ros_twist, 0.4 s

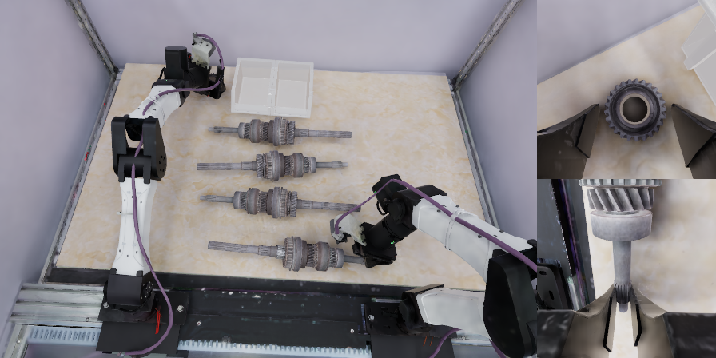R 129 -220 26, -23 40 -89, 97 0 -25, 17. L 694 237 24, 78 -38 -50, -43 -90 0, 90. Camera -81 16 840, 46 2 -89, 4 -100 0

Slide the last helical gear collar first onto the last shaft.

right_twist: {linear: {x: 0.000, y: 0.000, z: 0.000}, angular: {x: 0.00, y: 0.00, z: 0.00}}
right_gripper: {position: 0.000}
left_twist: {linear: {x: 0.002, y: 0.000, z: 0.002}, angular: {x: 0.00, y: 0.00, z: 0.00}}
left_gripper: {position: 0.091}
